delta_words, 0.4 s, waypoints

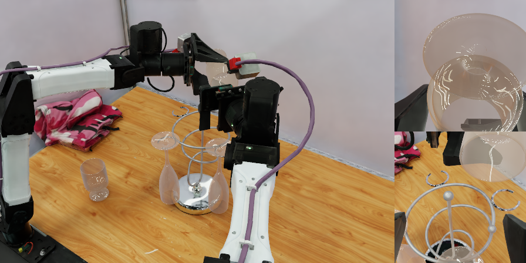R 50 452 668, -31 3 95, 95 2 31, 84. L 57 446 800, 99 5 12, 6 -100 -6, 68. Camera 820, 0 62 78, 100 0 0

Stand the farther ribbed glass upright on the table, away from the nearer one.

R right 35 up 30 away 1 tipaway 16 cw 10 tipleft 3 open 10 L right 16 up 19 near 20 tipnear 4 ccw 1 tipright 3 close 17
